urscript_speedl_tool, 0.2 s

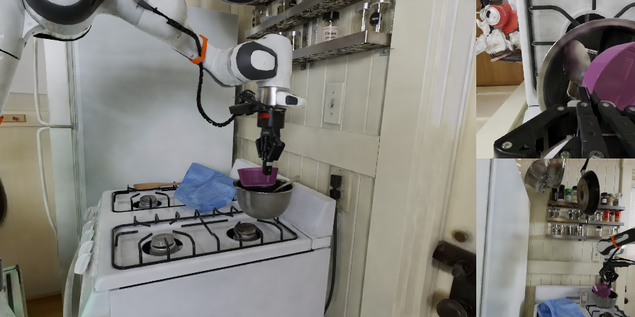R 85 169 770, -3 100 -7, -35 6 94, 3. Camera 361, 1 18 98, 100 -4 0

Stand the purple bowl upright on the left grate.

speedl(in_tool([0.031, 0.046, -0.015, -0.57, -0.07, -0.04]), a=5)
rq_move(255)
